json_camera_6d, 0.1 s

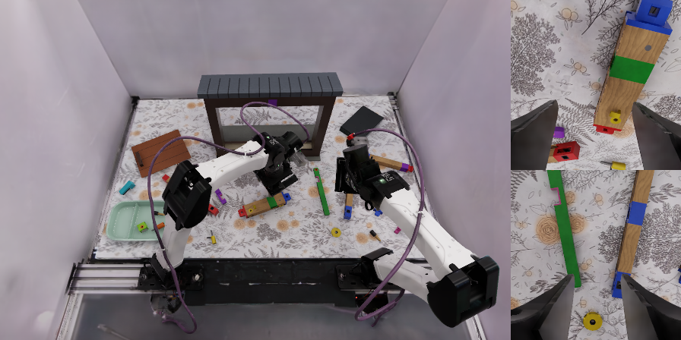R 278 39 905, 5 -17 99, 100 4 -4, 41. L 40 53 975, 14 36 92, 54 76 -37, 65. Camera 949, -2 -51 -86
{"right": {"position": [0.278, 0.039, 0.905], "rotation": [0.032, -0.985, -0.168, 0.998, 0.039, -0.040], "gripper": 0.041}, "left": {"position": [0.040, 0.053, 0.975], "rotation": [0.831, -0.550, 0.089, 0.540, 0.755, -0.372], "gripper": 0.065}}

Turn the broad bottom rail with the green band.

{"right": {"position": [0.322, 0.082, 0.875], "rotation": [-0.011, -0.997, -0.071, 0.999, -0.009, -0.033], "gripper": 0.041}, "left": {"position": [0.075, 0.085, 0.987], "rotation": [0.937, -0.310, 0.158, 0.347, 0.801, -0.488], "gripper": 0.066}}
